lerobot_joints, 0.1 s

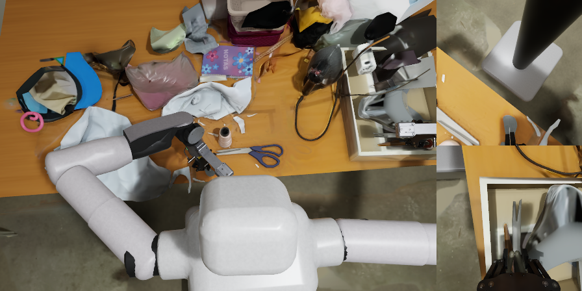R joints 48 100 -67 -77 19 -23 66, 315 -577 131, 23 19 -96, 97 -11 21, 24. L joints -84 44 109 -110 -8 11 -66, 280 88 42, -20 -17 -97, -63 78 0, 0. Camera 5 54 1155, 30 -1 -95, -7 -100 -2
{"right_j1.pos": 48.4, "right_j2.pos": 100.4, "right_j3.pos": -66.8, "right_j4.pos": -76.5, "right_j5.pos": 18.5, "right_j6.pos": -22.8, "right_j7.pos": 66.0, "right_grip.pos": 35, "left_j1.pos": -83.6, "left_j2.pos": 44.0, "left_j3.pos": 109.2, "left_j4.pos": -110.0, "left_j5.pos": -8.3, "left_j6.pos": 10.6, "left_j7.pos": -65.7, "left_grip.pos": 0}

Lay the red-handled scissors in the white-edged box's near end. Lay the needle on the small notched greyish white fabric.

{"right_j1.pos": 49.5, "right_j2.pos": 91.1, "right_j3.pos": -63.6, "right_j4.pos": -56.9, "right_j5.pos": 14.2, "right_j6.pos": -33.5, "right_j7.pos": 74.0, "right_grip.pos": 0, "left_j1.pos": -84.2, "left_j2.pos": 43.0, "left_j3.pos": 111.8, "left_j4.pos": -109.7, "left_j5.pos": -8.4, "left_j6.pos": 10.7, "left_j7.pos": -63.6, "left_grip.pos": 0}
